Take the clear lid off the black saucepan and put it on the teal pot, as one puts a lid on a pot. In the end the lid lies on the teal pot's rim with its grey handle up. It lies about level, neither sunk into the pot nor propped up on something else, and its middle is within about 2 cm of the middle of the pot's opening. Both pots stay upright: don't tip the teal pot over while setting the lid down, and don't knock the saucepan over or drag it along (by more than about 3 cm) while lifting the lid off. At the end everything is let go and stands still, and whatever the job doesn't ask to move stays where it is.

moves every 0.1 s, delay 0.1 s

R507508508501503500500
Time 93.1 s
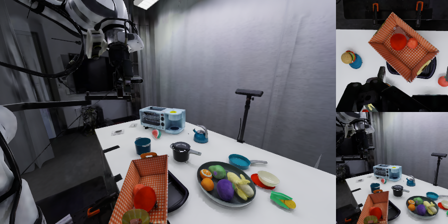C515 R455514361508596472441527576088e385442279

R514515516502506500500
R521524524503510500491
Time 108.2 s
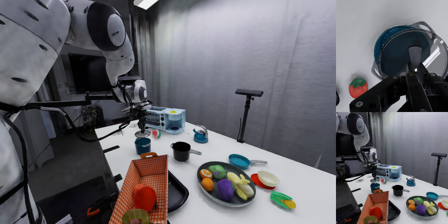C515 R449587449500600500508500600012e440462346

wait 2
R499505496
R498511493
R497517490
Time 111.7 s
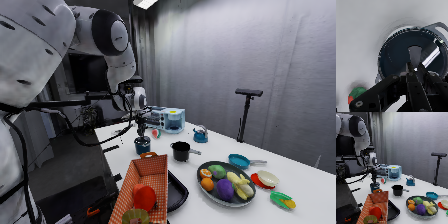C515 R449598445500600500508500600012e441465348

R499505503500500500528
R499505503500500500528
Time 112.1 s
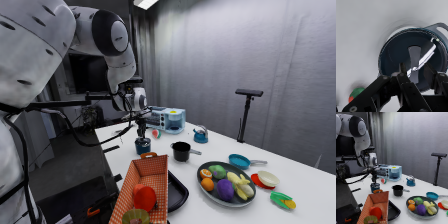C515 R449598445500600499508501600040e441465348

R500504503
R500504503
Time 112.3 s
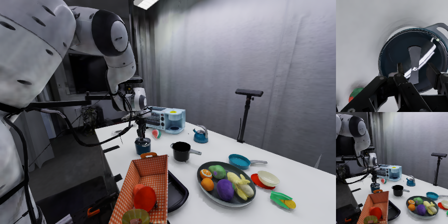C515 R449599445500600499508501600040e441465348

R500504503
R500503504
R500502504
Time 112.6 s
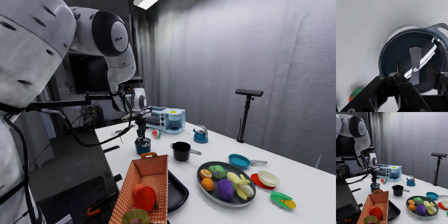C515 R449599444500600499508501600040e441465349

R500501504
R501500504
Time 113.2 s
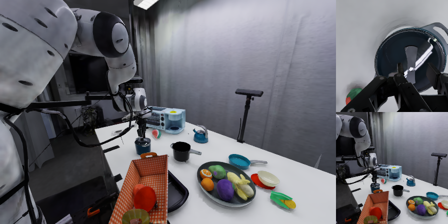C515 R449599446500600501509499600040e441465349

R497451494499500501540
R496441491498500501534
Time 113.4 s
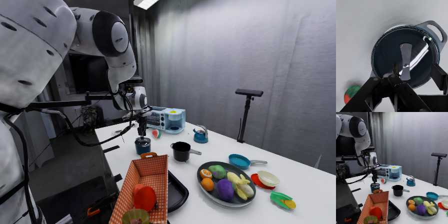C515 R450595448501600501509499600056e440465348

R495442489498500502528
R495447487498500503519
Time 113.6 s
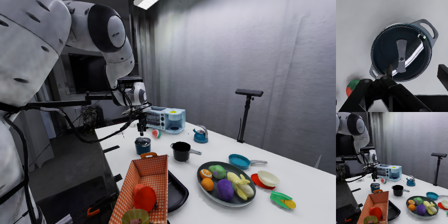C515 R450588449502600501509499600075e439462346

R495464487498499503507
R495479487498498504500
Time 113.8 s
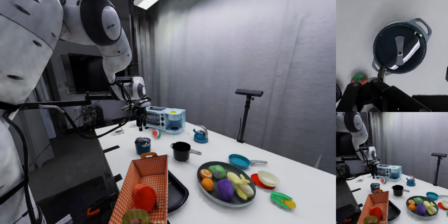C515 R450580449503600501510498599088e437458343

R494490487498498504500
R493495487498498504500
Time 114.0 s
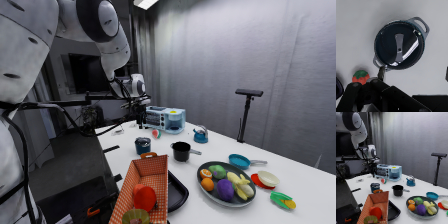C515 R450578449504600501510498600088e437457342

R493495487498499504500
R493495487498499504500
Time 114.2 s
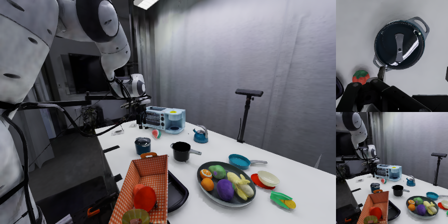C515 R450578448503600501510499600088e437457342

R495495489499499504500
R497495490
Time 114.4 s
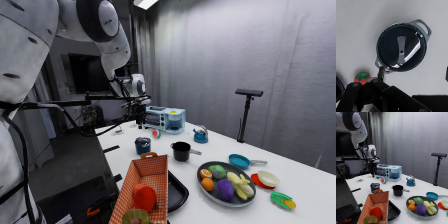C515 R449578448501600500509500600088e437457342

R499495492
R499496494
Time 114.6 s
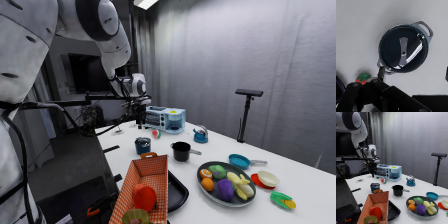C515 R449578446499600500509500600088e437456341

R498498497
R499499500
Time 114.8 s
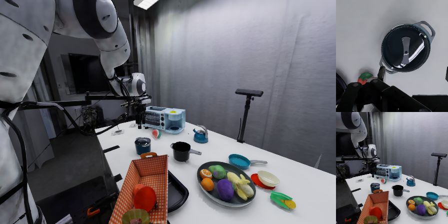C515 R449577445499600500509500600088e437456340

hold
R501501503
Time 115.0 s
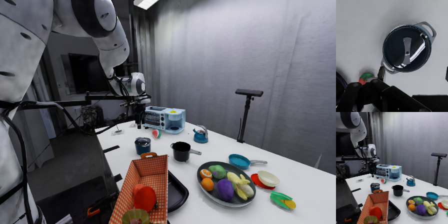C515 R448577445500600500508500600088e437455340

R501502503
R501502503
R501502503
R501502503
R501502503
R501502503
R501502503
R501502503
R501502503
R500501503
R500501503
R500501503
R500501503
R500501503
R500501502
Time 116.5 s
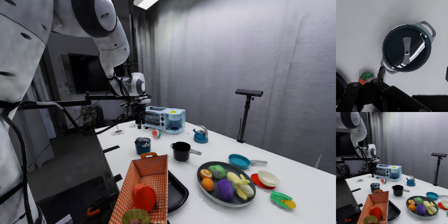C515 R449577445499600500509500600088e437455340

hold
hold
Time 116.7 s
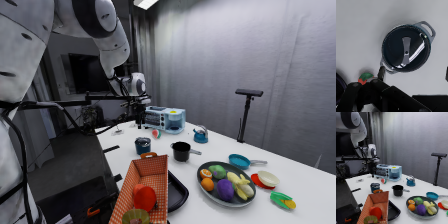C515 R449577445499600500509500600088e437456340

hold
hold
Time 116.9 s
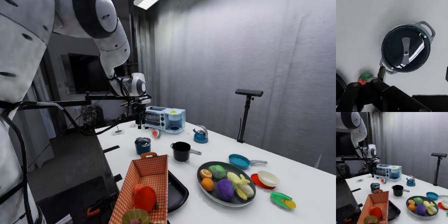C515 R449577445499600500509500600088e437456340

hold
hold
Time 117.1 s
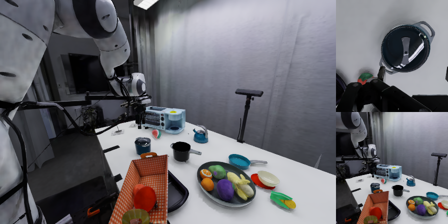C515 R449577446499600500509500600088e437456340

hold
hold
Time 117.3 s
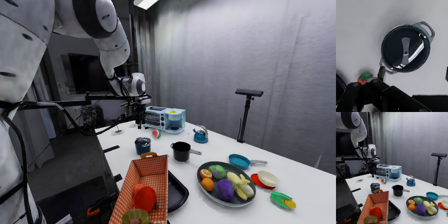C515 R449577446499600500509500600088e437456340

done
